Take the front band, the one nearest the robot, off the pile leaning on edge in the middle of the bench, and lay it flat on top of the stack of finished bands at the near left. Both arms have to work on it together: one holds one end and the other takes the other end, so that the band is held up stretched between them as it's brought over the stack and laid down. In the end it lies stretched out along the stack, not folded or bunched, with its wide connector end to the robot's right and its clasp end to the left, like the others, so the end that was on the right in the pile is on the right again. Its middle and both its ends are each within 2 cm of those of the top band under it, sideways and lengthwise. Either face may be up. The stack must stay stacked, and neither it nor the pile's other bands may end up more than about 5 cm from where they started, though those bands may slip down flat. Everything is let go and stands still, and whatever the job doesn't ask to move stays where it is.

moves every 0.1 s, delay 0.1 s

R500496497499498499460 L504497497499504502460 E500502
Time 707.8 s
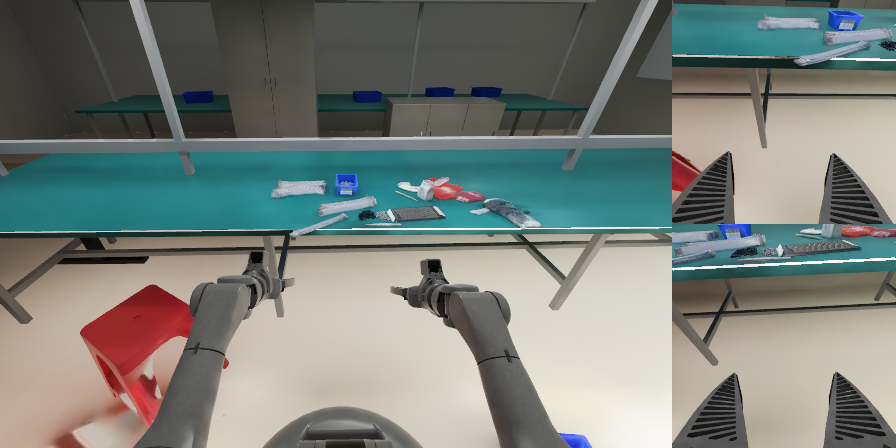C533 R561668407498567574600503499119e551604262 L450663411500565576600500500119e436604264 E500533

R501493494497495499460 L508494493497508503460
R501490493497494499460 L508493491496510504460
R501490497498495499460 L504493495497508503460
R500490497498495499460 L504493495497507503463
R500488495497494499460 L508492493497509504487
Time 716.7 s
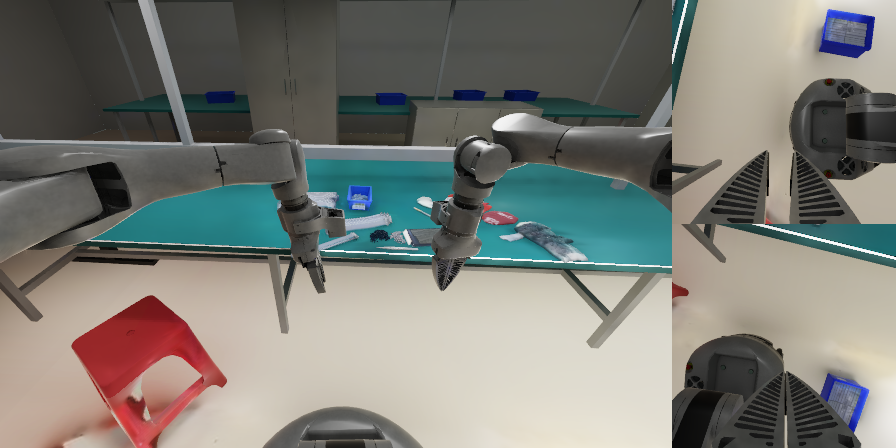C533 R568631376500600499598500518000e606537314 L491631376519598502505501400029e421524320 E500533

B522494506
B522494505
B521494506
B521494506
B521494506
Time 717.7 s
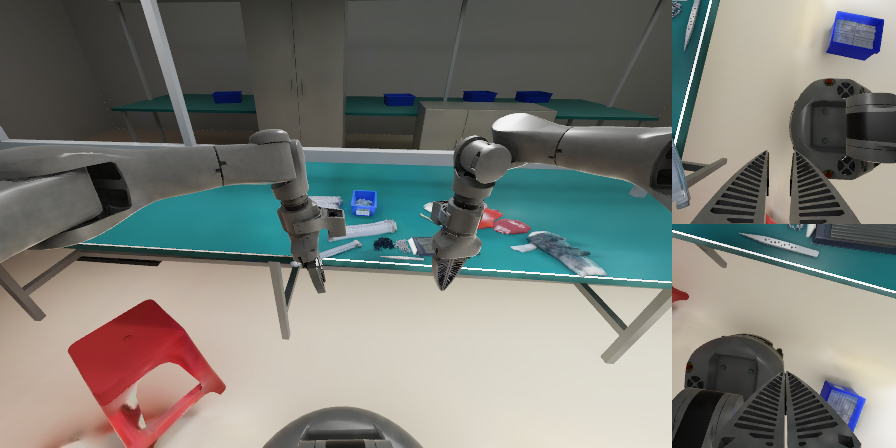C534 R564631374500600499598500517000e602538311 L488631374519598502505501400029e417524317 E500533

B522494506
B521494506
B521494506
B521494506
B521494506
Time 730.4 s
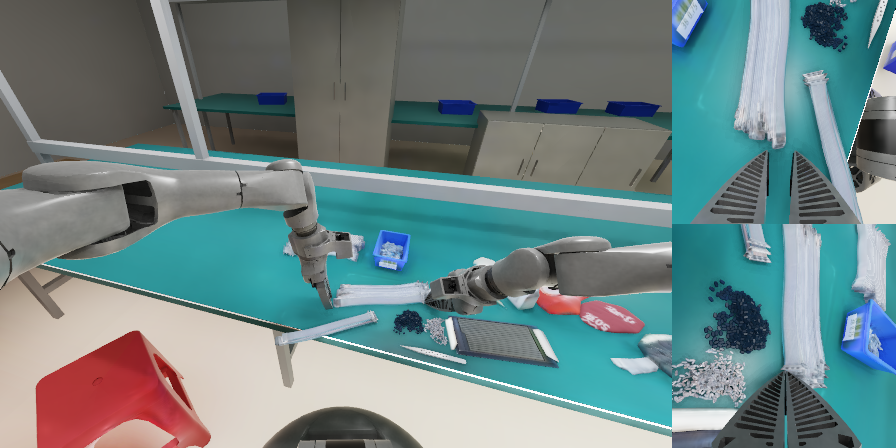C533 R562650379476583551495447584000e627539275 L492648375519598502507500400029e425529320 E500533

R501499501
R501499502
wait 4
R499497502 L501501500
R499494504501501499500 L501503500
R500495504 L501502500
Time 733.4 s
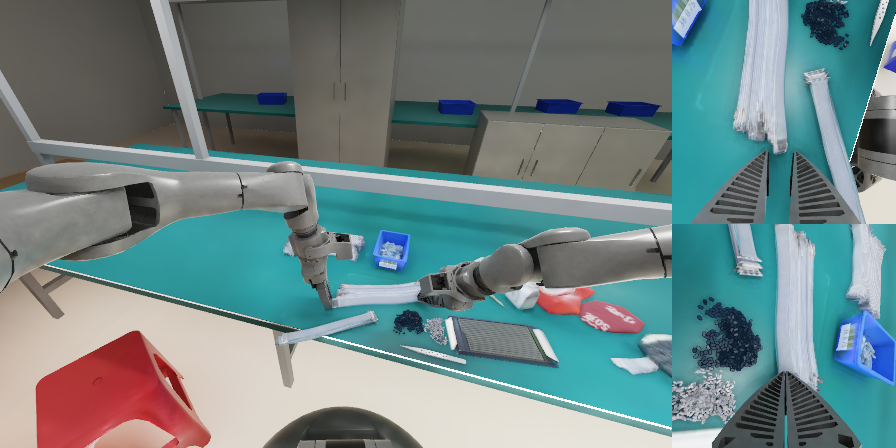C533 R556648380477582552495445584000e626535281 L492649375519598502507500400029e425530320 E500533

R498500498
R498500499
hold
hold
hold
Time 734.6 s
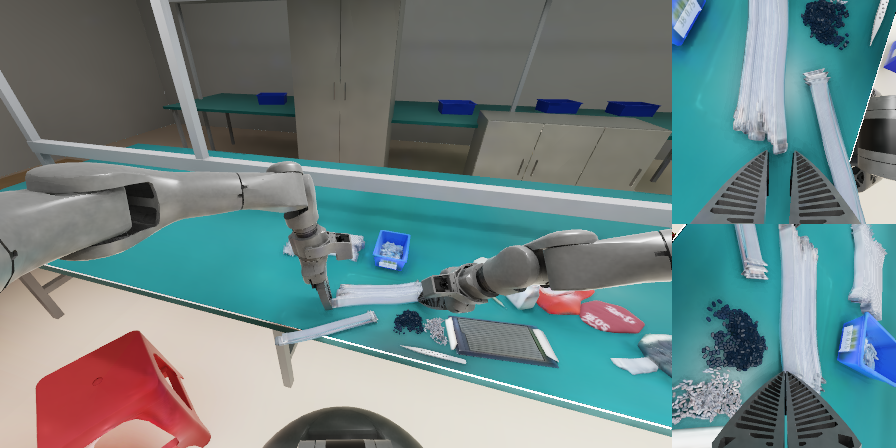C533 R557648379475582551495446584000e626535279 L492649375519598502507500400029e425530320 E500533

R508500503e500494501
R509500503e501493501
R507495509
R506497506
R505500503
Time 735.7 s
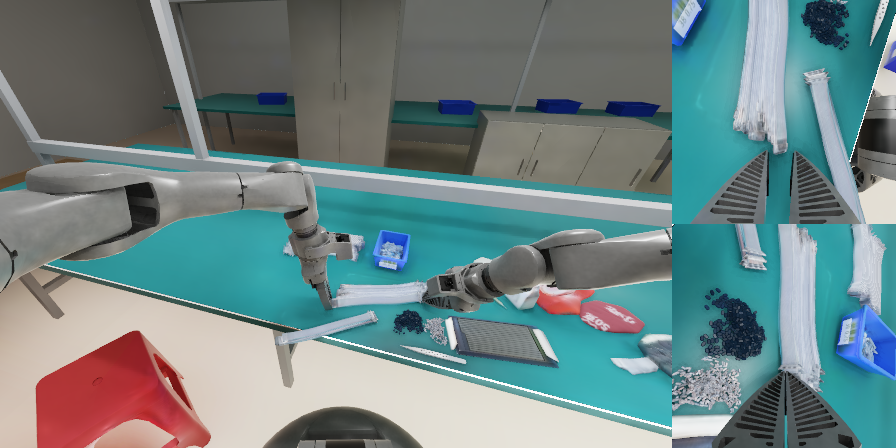C533 R560648379476582552495446584000e627534279 L492649375519598502507500400029e425530320 E500533

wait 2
R500500501
R500501502
R499501503
R499502502
R499502501
R499502500
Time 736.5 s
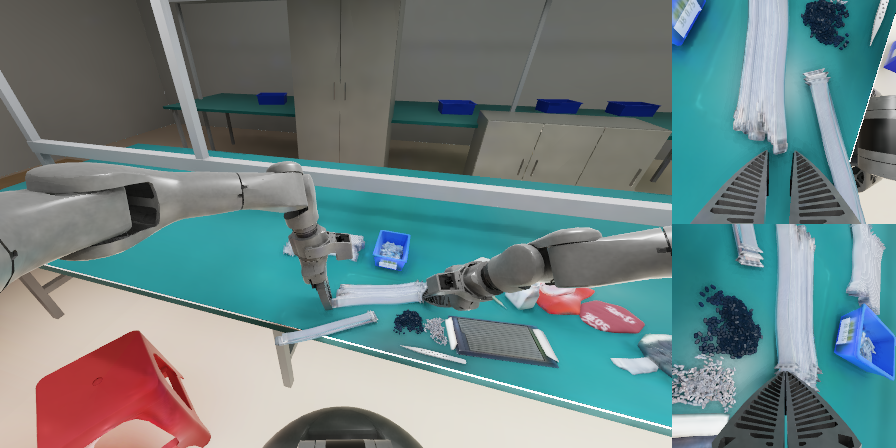C533 R560648381476582552494445584000e626533280 L492649375519598502507501400029e425530320 E500533

R498501500e498494506
R498501500e498493507
R496497504
R496498502
R496500500
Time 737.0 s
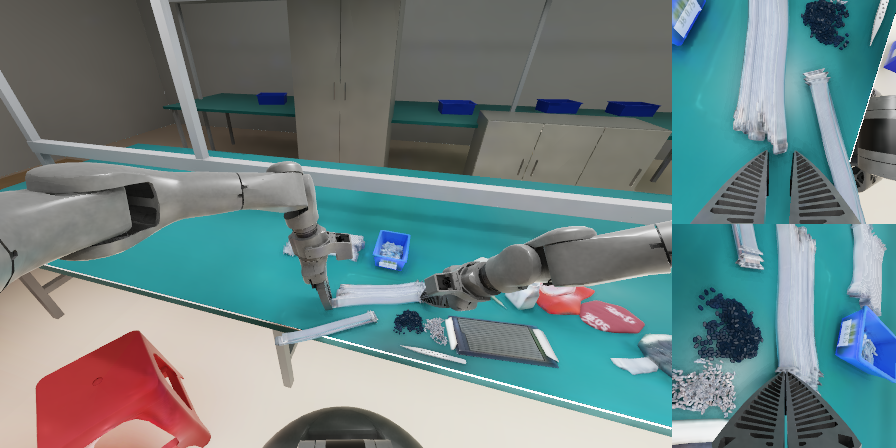C533 R559649381476582552494446584000e626532282 L492649375519598502507501400029e425530320 E500533

R496500500
R496500500
R497500499
R497500498
R497500498
R497500498
R497500498
R497500498
R497500498
R497500498
R497500498
R497500499
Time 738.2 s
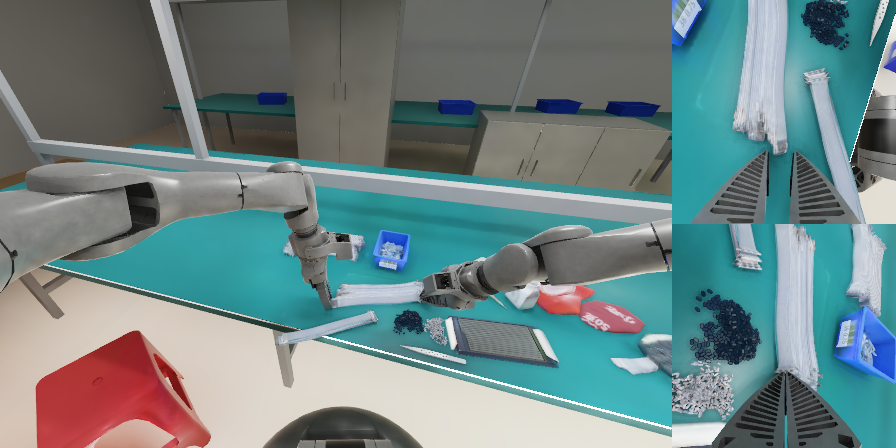C533 R558649381476582552495446584000e625532283 L492649375519598502507501400029e425530320 E500533

R498500499
hold
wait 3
R499501500
R498501499
R497500499
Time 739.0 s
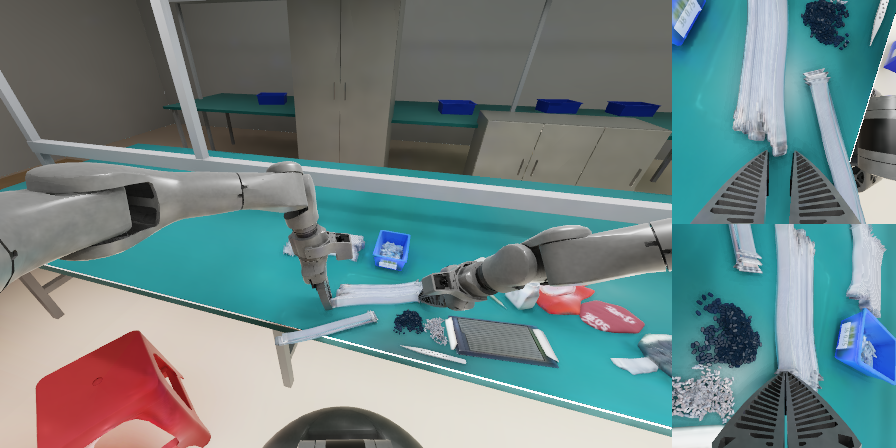C533 R557649381476582552495446584000e625532283 L492649375519598502507501400029e425530320 E500533

R497500500
R498500500
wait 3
R500499500
R501498499
R503498499
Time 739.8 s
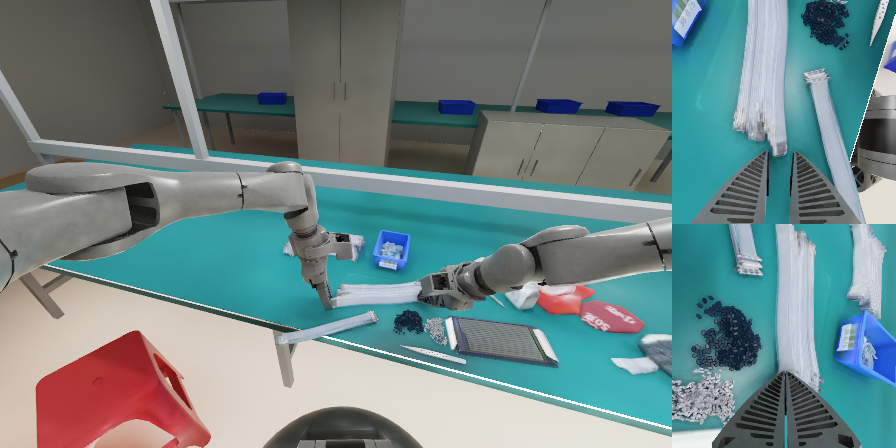C533 R556649381476582552495446584000e625532283 L492649375519598502507501400029e425530320 E500533

R506499500
R505499500
R505499501
R506500502
R506500502
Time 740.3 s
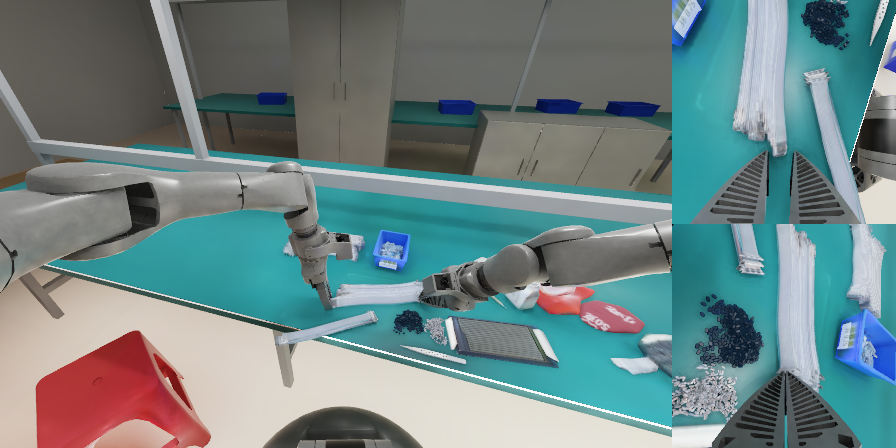C533 R557648380475582551495446584000e626532282 L492649375519598502507501400029e425530320 E500533

R507501504
R506501505e499494505
R505501505e498493506
R503497508
R504498506
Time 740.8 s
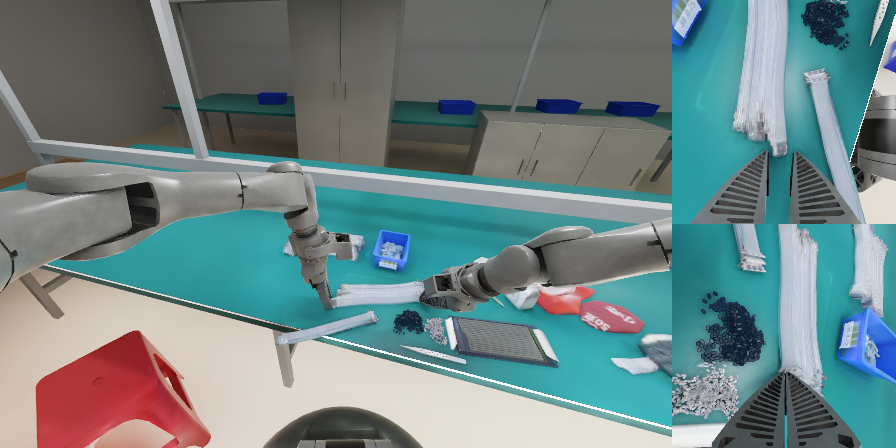C533 R558649380475582551495446584000e625530283 L492649375519598502507501400029e425530320 E500533

R505499505
R504499504
R504499503
R504499503
R504499503
R504500503
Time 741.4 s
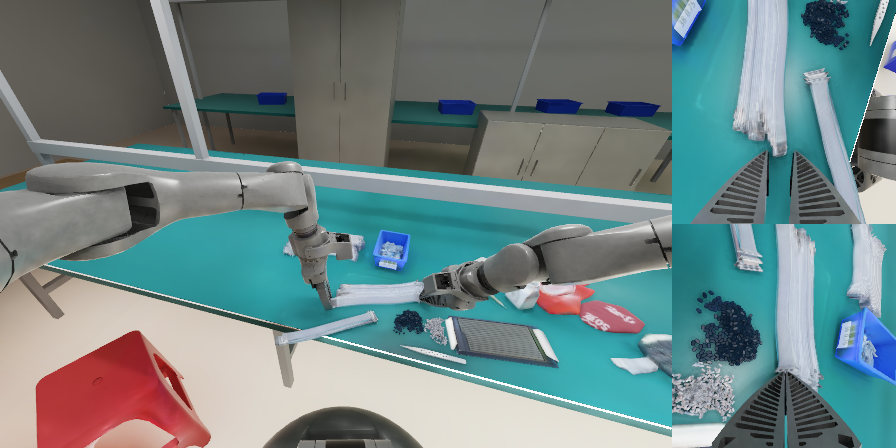C533 R558649381475582551495446584000e625530284 L492649375519598502507501400029e425530320 E500533

R503500502
R502500501
hold
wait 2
R499501500
R498500500
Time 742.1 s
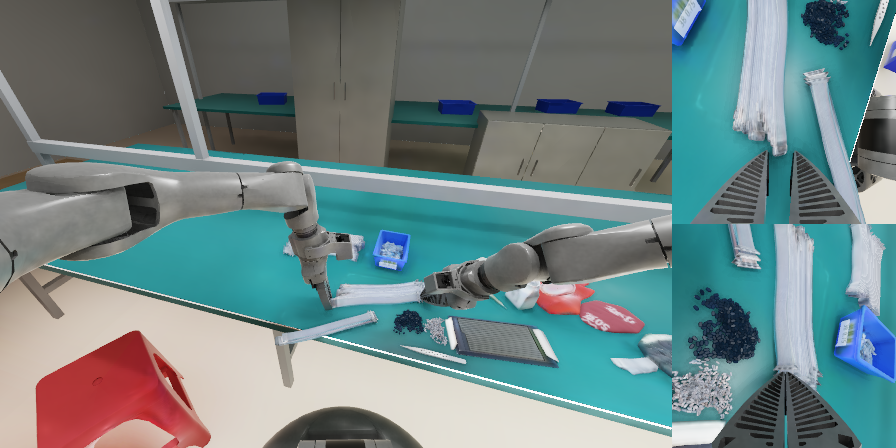C533 R559649382476582552495446584000e625530284 L492649375519598502507501400029e425530320 E500533

R496500499
R495500499
R492500499
R491500498
R490501497
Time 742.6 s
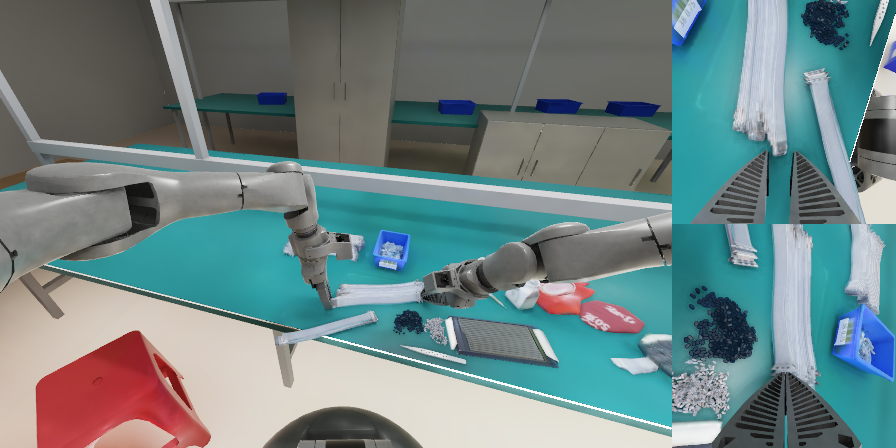C533 R559649383477582552495446584000e625530285 L492649375519598502507501400029e425530320 E500533

R489501496
R491501496
R492501496
R492501496
R493501496
R493500496
R493500496
R493500496
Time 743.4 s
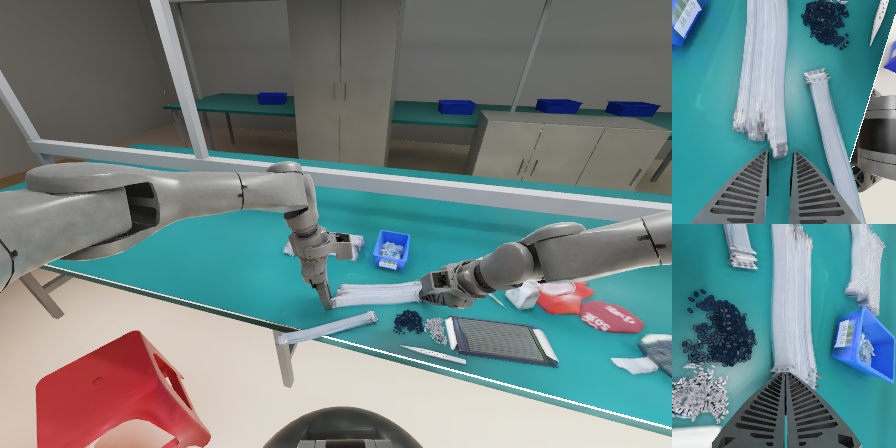C533 R558649383477582552495445584000e624530285 L492649375519598502507501400029e425530320 E500533

R493500496
R495501497
R497501498
hold
hold
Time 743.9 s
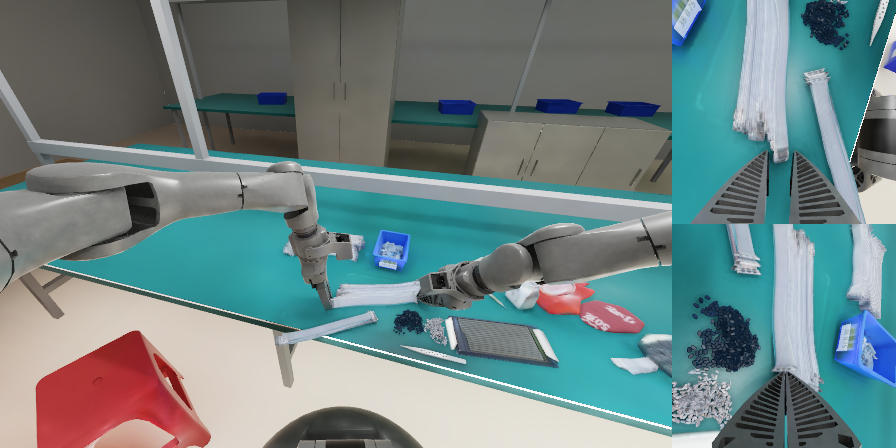C533 R556649382476582552495446584000e624530285 L492649375519598502507501400029e425530320 E500533

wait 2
L499500500
R500499500 L498500501
R498499500 L497500501
R497499500 L495500501
R497499500 L494500501
R497501500 L495499501
R498501500 L497499501
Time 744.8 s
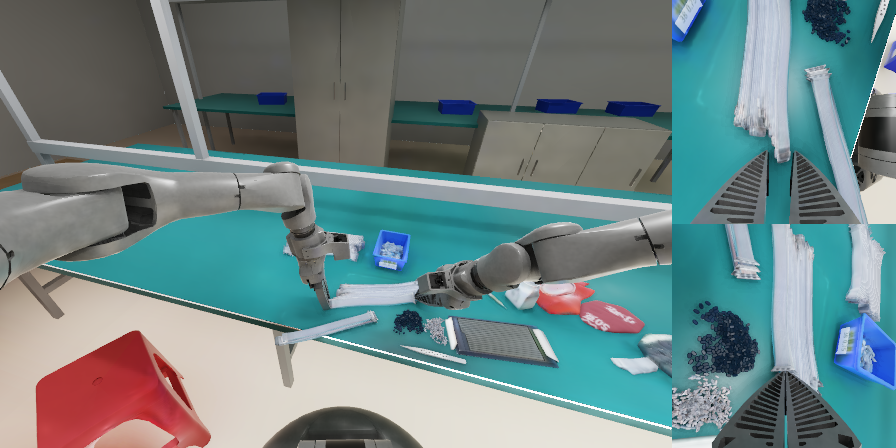C533 R555648381476582552495446584000e624530286 L491649375519598502507500400029e424530320 E500533

L498499501
hold
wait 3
R498500499 L498499501
R497500499 L497499501
R495501499 L496499501
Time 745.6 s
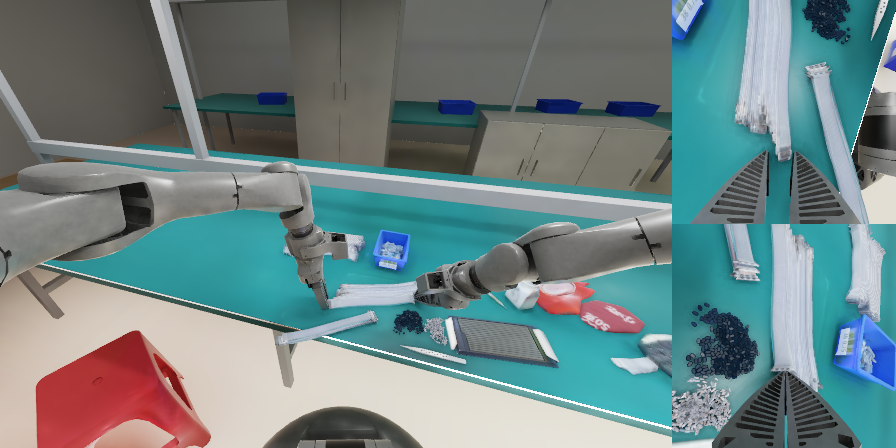C533 R554648382476582552495446584000e624530286 L490649376519598502507500400029e424530320 E500533

R494501499 L496500501
R494501498 L497500501
R496501498
R498501498
R500500497
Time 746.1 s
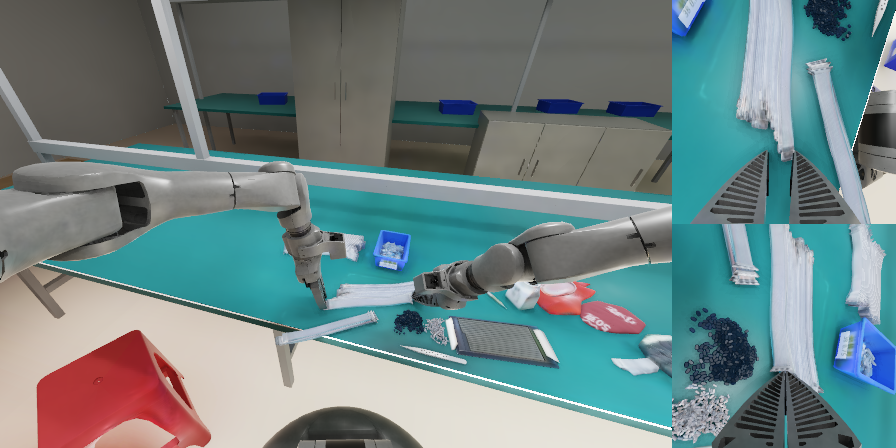C533 R553649382476582552495445584000e623530287 L489649376519598502507500400029e423529320 E500533

R501499497
R503498497
R502497500
R501498501
hold
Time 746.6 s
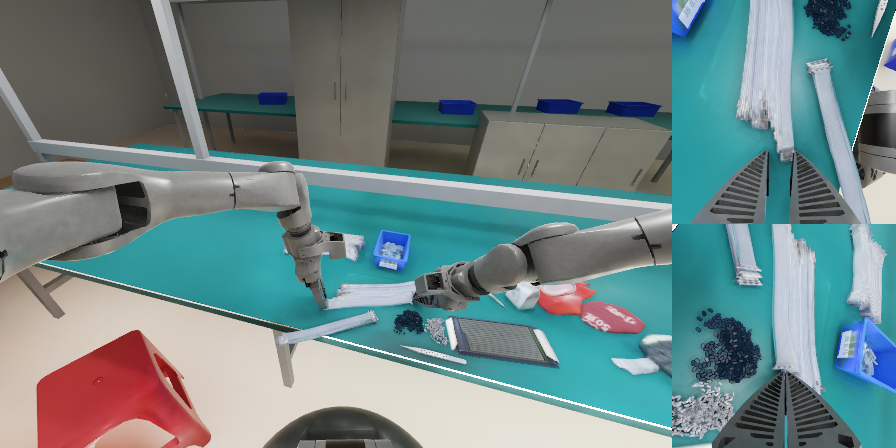C533 R553648380476582552495446584000e624530286 L489649376519598502507500400029e423529320 E500533

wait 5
L500500499
L499500498
L499500496
L498500496
L498502498
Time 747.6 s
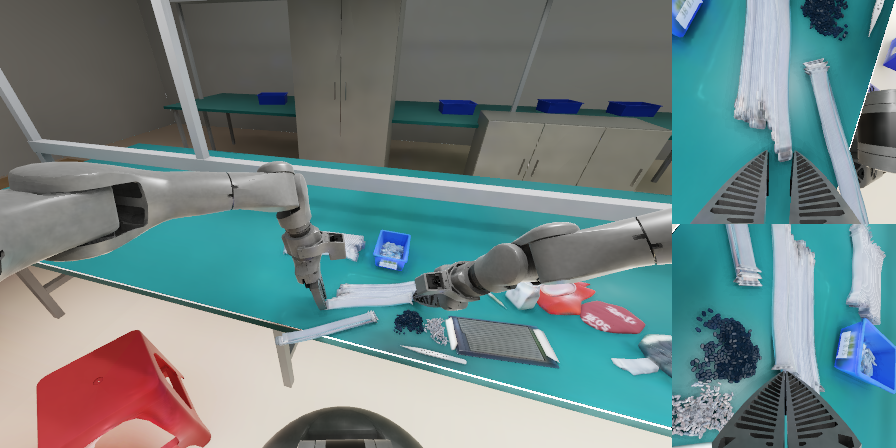C533 R553648381476582552495446584000e624530286 L489649375519598502506501400029e422529319 E500533

L499503499
L499503499
L499502499
L500502501
L500502503
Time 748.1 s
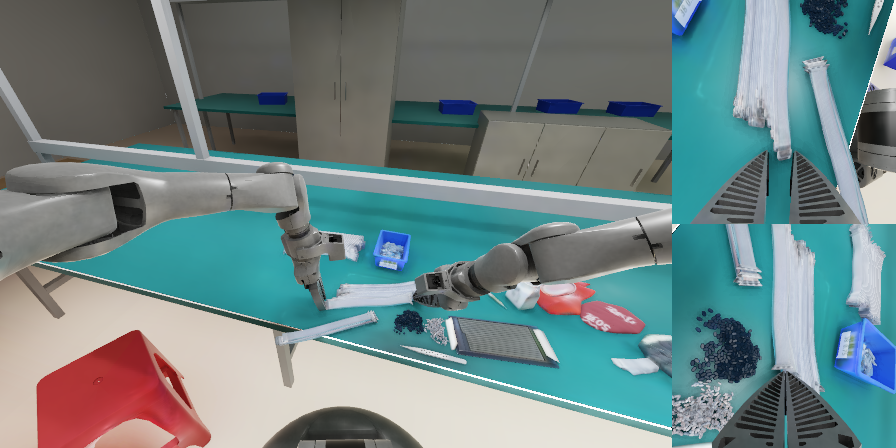C533 R553648381476582552495446584000e624530286 L488649375519598502507501400029e422529319 E500533

L501502502
L501501502
L501501502
L501501502
hold
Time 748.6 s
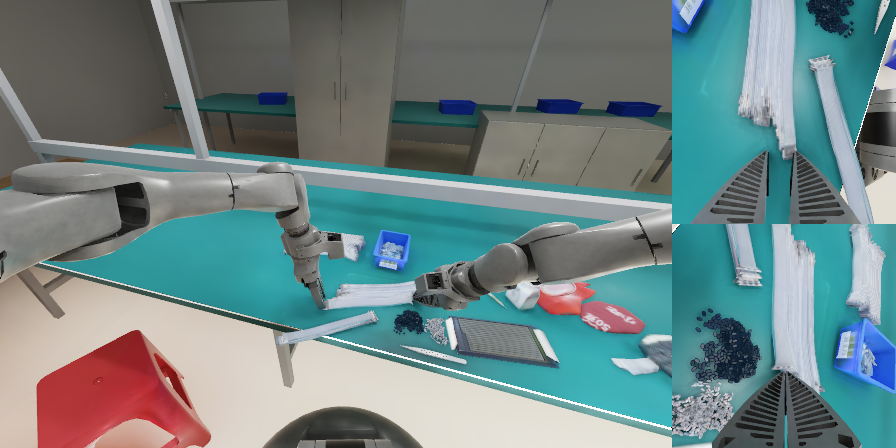C533 R553648381476582552495446584000e624530286 L488649377519598502507501400029e423530320 E500533

hold
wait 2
L501500497
L501500495
L499500494
L498501494
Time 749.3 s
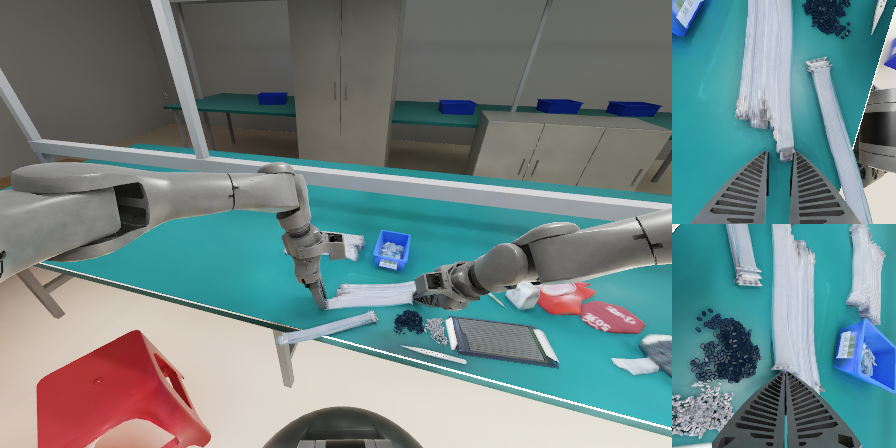C533 R553648381476582552495446584000e624530286 L488649376519598502506501400029e422530319 E500533

L499502496
L499504497
L500504498
L500503498
L500502500
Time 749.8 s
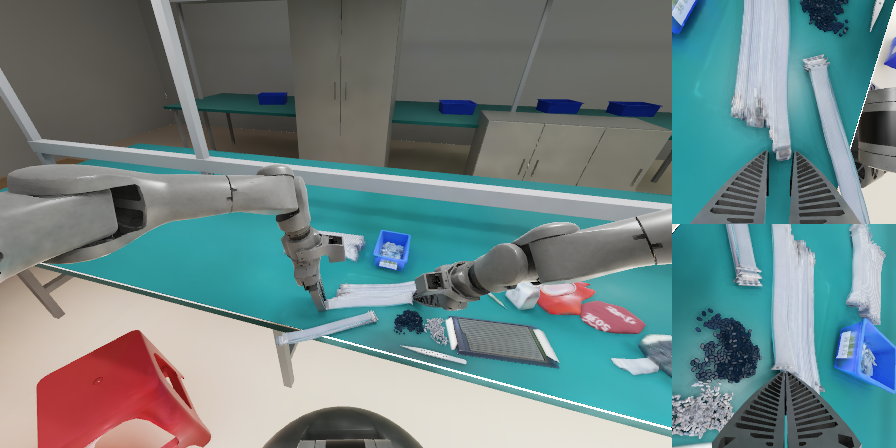C533 R553648381476582552495446584000e624530286 L488650375519598502506501400029e422530319 E500533

L500501501
L500501502
L500501502
L500501502
L500501503
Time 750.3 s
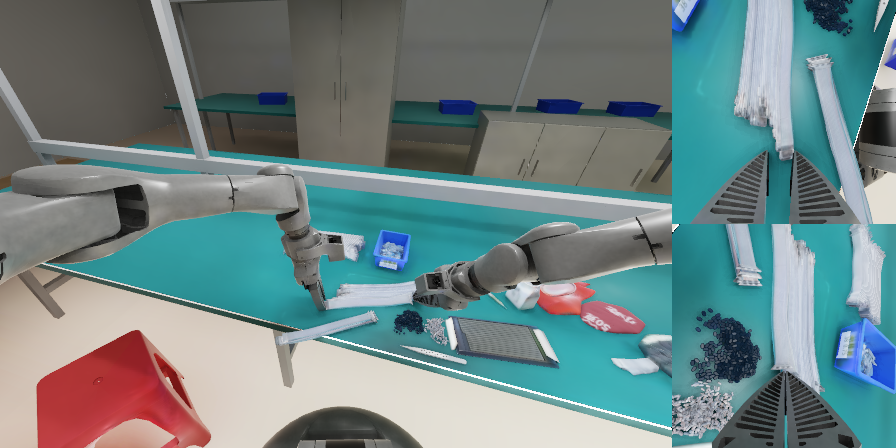C533 R553648381476582552495446584000e624530286 L488650376519598502507500400029e422530319 E500533

L500501503
L500501503
L500501502
hold
hold
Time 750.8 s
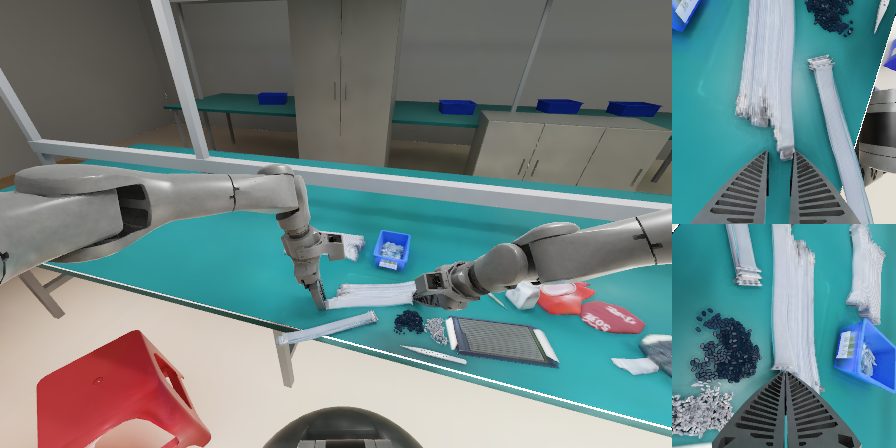C533 R553648381476582552495446584000e624530286 L488650376519598501507500400029e423530320 E500533

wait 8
L500501500
L500501498
L500501497
L498502497
L498503498
L498503498
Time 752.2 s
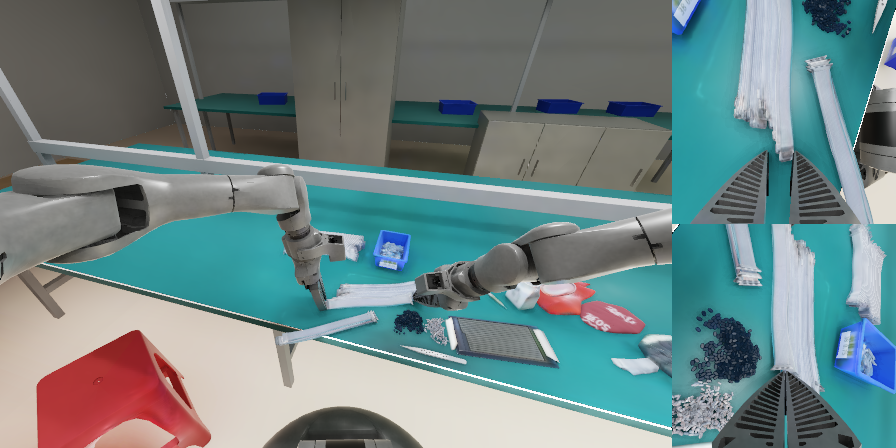C533 R553648381476582552495446584000e624530286 L488650376519598502506501400029e422530319 E500533

L499502499
L499502499
L499502499
L499502499
L499502499
L499502499
L499502499
L499502498
L499502498
L499502499
L499502499
L499502499
L499502499
L499502500
L498501502
L498501503
L498501504
L498501505
